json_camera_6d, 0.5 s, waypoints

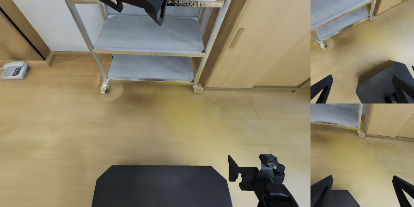R 308 188 470, 8 -44 90, 99 -6 -12, 99. L -34 -188 284, 22 14 97, 86 43 -26, 99. Base. Camera 289, 0 -51 -86
{"right": {"position": [0.308, 0.188, 0.470], "rotation": [-0.111, -0.898, -0.427, 0.990, -0.063, -0.124], "gripper": 0.099}, "left": {"position": [-0.034, -0.188, 0.284], "rotation": [0.453, -0.891, 0.025, 0.864, 0.432, -0.259], "gripper": 0.099}, "base": [0.000, 0.000, 0.000]}

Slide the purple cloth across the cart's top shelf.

{"right": {"position": [0.308, 0.188, 0.470], "rotation": [-0.110, -0.898, -0.425, 0.990, -0.063, -0.123], "gripper": 0.099}, "left": {"position": [-0.034, -0.188, 0.284], "rotation": [0.453, -0.891, 0.025, 0.864, 0.432, -0.259], "gripper": 0.099}, "base": [0.026, -0.005, -0.002]}
